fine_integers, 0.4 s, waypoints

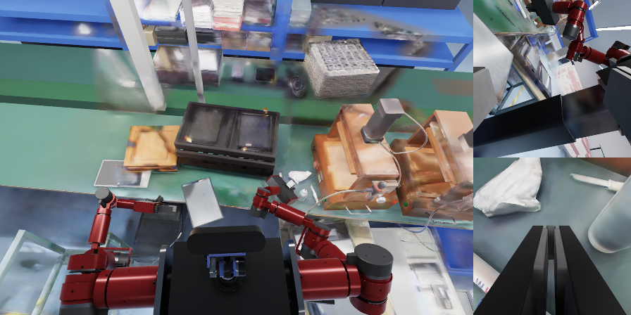R 473 -320 45, 37 -61 -70, -86 -51 0, 4. L 354 256 129, -13 -99 -8, -42 -2 91, 78. Camera -104 -15 1253, 54 -3 -84, -4 -100 0
47325,-32044,4491,22544,-12771,9490,394,35373,25607,12884,15934,-4507,2232,7763

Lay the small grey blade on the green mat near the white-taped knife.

47908,-33284,2963,22270,-12694,9741,0,35371,25602,12887,15935,-4497,2212,7761
